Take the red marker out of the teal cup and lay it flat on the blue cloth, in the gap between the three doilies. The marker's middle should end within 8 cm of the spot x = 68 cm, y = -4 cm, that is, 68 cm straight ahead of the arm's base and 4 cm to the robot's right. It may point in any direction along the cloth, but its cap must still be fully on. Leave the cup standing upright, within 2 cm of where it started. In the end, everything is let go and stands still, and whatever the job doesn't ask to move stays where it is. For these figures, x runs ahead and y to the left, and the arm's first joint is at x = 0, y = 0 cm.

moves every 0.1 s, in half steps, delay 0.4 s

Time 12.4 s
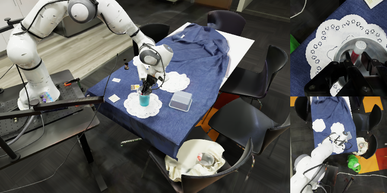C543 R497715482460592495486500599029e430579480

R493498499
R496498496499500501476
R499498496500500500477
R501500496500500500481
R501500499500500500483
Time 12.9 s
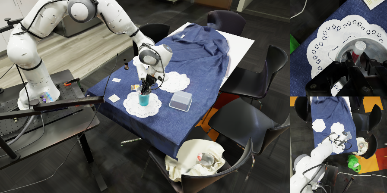C543 R496715483460591494486500599024e430578480

R501500499500500500483
R501500499500500500483
R501500499
R501500499
R501500499
R503500500
R503500500
R503500500
R503500500
R503500500
R503500500
R503500500
R503500500
R503500500
R499482499
R496466499
R487438499
R479412498
R467386498497504497490
R460368500494508494490
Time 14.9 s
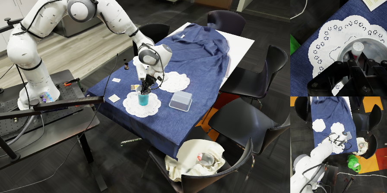C543 R496715482460591494485500599018e429577480

R457360517490520484490
R457360534486530477490
R464388561483536472490
R471420579483536472490
R477452579485532473490
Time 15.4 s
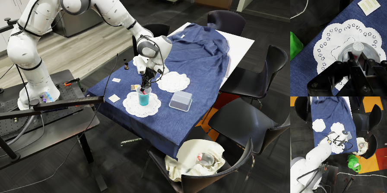C543 R496701482463593494486500599018e424568479

R487480581486530474490
R495498581485532473490
R501504575486530474490
R504510578486532474490
R508514579486532474490
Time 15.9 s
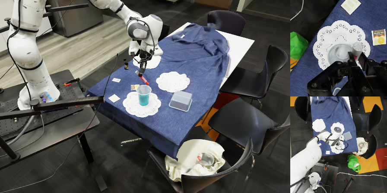C543 R494683494477597492504509600017e410554482

R510518572486530474490
R514528574486532474490
R517536576485532473490
R518536569486530474490
R522540574485530473490
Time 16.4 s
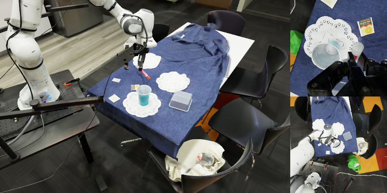C543 R495684510490599488521514597017e406553488

R526542578485532473490
R529540572486530474490
R531546577485530473490
R532550578485530470490
R532548572485528470490
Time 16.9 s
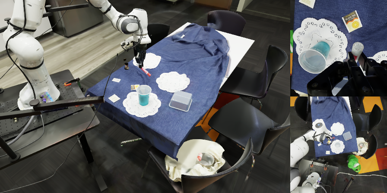C543 R495689524502598482538516591017e404557498

R532554575485528470490
R534558577486530469490
R534556571485528470490
R531560571485530470490
R529564569483530469490
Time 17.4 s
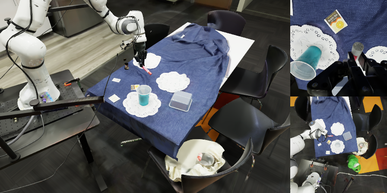C543 R497697538512596473554516582017e402567510

R527554561485526473490
R525560560485526473490
R525564560483528472490
R524566555483528472490
R522570554485526470490
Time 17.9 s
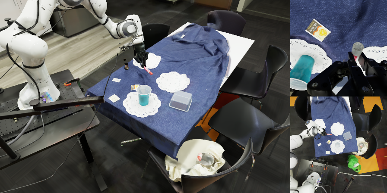C543 R500708550522591465569511572017e401582522

R520572548486524472490
R518566541486522474490
R515552533490516479490
R514544528494512486490
R510540524497508491490
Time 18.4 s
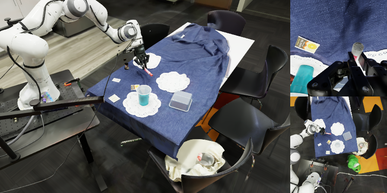C543 R502719558528584454580506560017e400601529

R507534518499506496490
R507530516499504496490
R503526514
R499526513
R496526513
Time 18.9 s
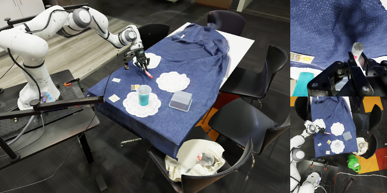C543 R504727562532579448584502554017e402617529

R494526511501506499490
R493522510501506499490
R494518508501506499490
R491512508
R491510508
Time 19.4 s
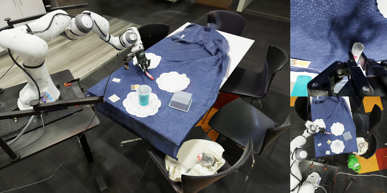C543 R505731563533578447584502554017e404623527

R490508510
R489508508
R490508507e506506494
R491508506
R497504503
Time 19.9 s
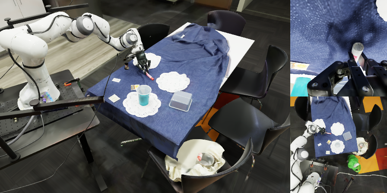C543 R506733563533578447584501554017e405626526

R499504501
R499504501
R497504500
hold
hold
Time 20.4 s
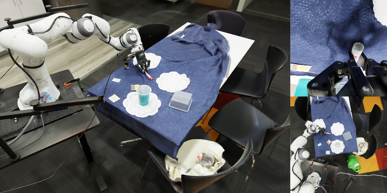C543 R505733564532579447586501552017e405628525

hold
hold
hold
R499502499500500500514
R499502499500500500511
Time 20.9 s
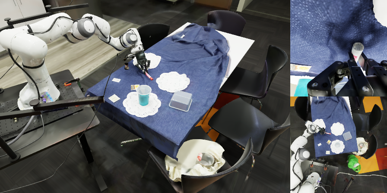C543 R505733564532578447585501552017e406628525

R499500499500500500517
R496496493499502501509
R493484490499502501518
R490470487497502503513
R487442490497502503526
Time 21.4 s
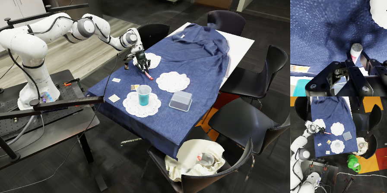C543 R505733565533579448585500553027e406628525

R482416490496504504518
R477394500494502503528
R477378508494502503522
R477384506494500503528e476396518
R477396500493500504519e479408513
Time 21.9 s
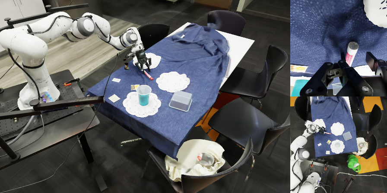C543 R506731566534579449585498553050e405625526

R482426490494500506511
R485452484496502504500
R490468482494500503500
R492476480494500503500
R494476483494500503500
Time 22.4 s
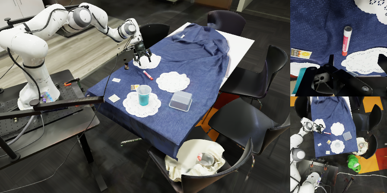C543 R504716570534579449585498553088e403613529

R496476487
R499474490
R499480493
R497486494
R499496496
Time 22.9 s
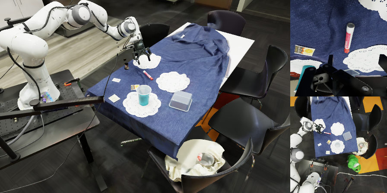C543 R502714569532579448586499552089e402610529

R501500496
R504504499
R506502500
R504502501
R504502501
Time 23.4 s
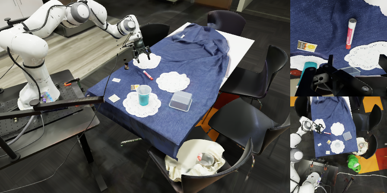C543 R501711568531579447586501552089e401607529

R503502503
R503504503
R503504503
R503504503
R503504503
R503504503
R503504503
R504502504
R503502506
R501500504
hold
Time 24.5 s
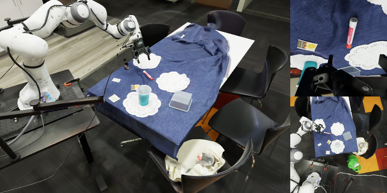C543 R502711568531579447585501552089e401607529

hold
hold
hold
hold
hold
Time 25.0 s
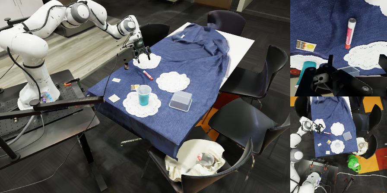C543 R502711568532578447585501552089e401608529

hold
hold
hold
hold
hold
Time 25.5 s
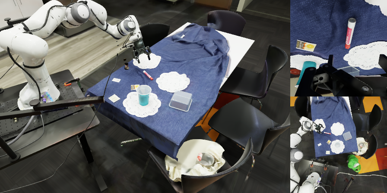C543 R502711568532578447585501552089e401608529

hold
hold
hold
hold
hold
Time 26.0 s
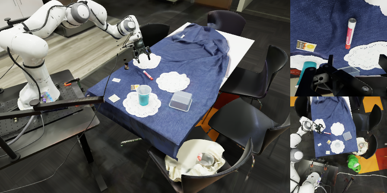C543 R502711568532579447585501552089e401608529

done
